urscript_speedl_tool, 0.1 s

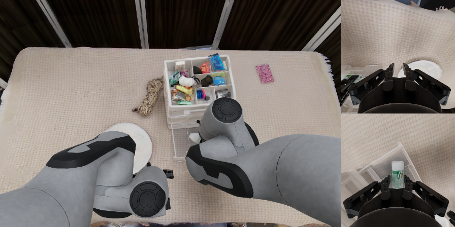R 144 821 207, 1 100 3, -38 3 -92, 43. L -44 795 84, -3 97 26, -99 0 -12, 28. Camera 860, 2 94 35, 100 -2 0

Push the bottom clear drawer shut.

speedl(in_tool([0.002, 0.001, -0.022, 0.00, 0.00, 0.00]), a=5) # right
rq_move(127) # right
speedl(in_tool([-0.003, -0.016, 0.002, 0.00, 0.00, 0.00]), a=5) # left
rq_move(171) # left
